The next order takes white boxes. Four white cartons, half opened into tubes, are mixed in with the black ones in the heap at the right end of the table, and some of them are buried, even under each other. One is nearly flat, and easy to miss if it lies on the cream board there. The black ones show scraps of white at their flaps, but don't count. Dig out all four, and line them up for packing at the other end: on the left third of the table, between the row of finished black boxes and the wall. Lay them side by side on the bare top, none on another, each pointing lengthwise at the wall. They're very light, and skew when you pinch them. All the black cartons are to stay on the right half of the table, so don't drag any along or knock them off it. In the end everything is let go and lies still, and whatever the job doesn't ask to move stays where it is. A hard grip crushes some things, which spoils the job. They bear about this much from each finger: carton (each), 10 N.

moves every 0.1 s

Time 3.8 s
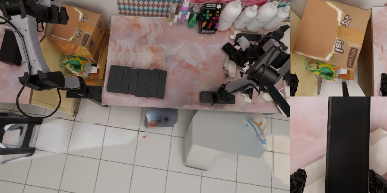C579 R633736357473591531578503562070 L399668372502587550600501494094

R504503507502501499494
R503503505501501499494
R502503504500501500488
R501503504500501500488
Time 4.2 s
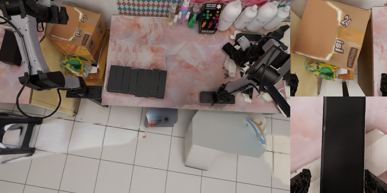C579 R633736358474591532579501562058 L399668372502587550600501494094

R501502503500501500488
R501500502501500500488
R501500501500500500488
R500500501500500500490
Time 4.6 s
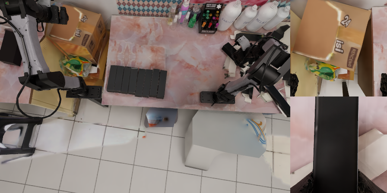C579 R634737358474591532579501561040 L399668372502587550600501494094

R500500501500500500495
hold
hold
hold
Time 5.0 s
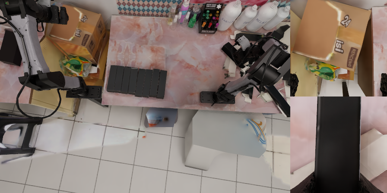C579 R634737359474591533579501561038 L399668372502587550600501494094

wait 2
R500492499
R500484499
R498470500
R496457501
R485452502
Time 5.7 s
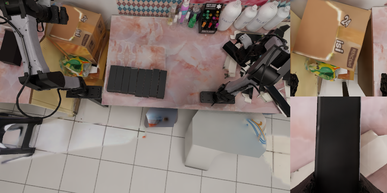C579 R634733359473591531579503561038 L399668372502587550600501494094

R471453502
R464466500
R467477499
R482486498
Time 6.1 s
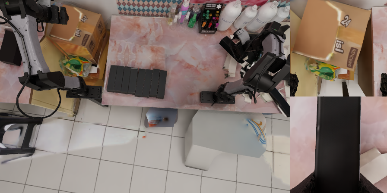C579 R625723361472590532578502563038 L399668372502587550600501494094

R493490498
R499492497500502497500
R500493497500501497500
R500493497500500497500
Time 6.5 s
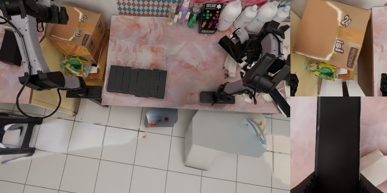C579 R623722361471590532579504561038 L399668372502587550600501494094

R500493497501499496500
R500493497501499496500
R501495498501499497500
R501499499
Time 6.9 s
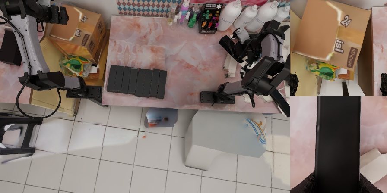C579 R623720360474591533579501561038 L399668372502587550600501494094

hold
hold
hold
hold
R493500502500505500500
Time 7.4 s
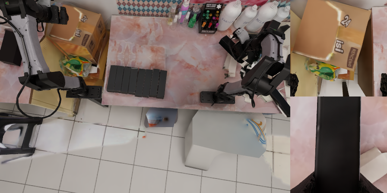C579 R623720360474591532579501561038 L399668372502587550600501494094

R487499503500511500500
R479498504500519500500
R477497504501525500500
R477497507501530500500
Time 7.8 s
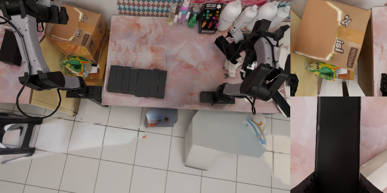C579 R614720359478592533586502551038 L399668372502587550600501494094

R478498509502534499500
R481501511502538499500
R484503511503541499500
R486513513503540499500
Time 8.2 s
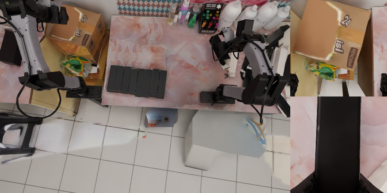C579 R603721360488593535596502526038 L399668372502587550600501494094

R485523514504538499500
R492536513505529499500
R499546514506521499500
R507543515506515499500
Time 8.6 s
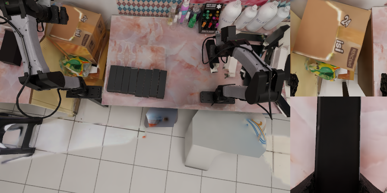C579 R599731359497594534600501506038 L399668372502587550600501494094

R506534518508509499500
R504520521510506500500
R503515519509504500500
R503508516508503499500
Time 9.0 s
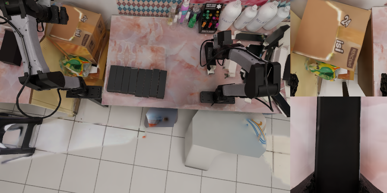C579 R599741361499593536600501500038 L399668372502587550600501494094

R503505513506503499500
R504503509505503499524
R504503507504503499524
R504504506503502498513
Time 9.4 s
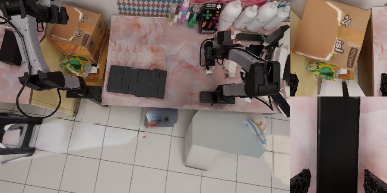C579 R599741362499592538600501500061 L399668372502587550600501494094

R504504505503502498500
R503503505502502499500
R502502504
R501500503
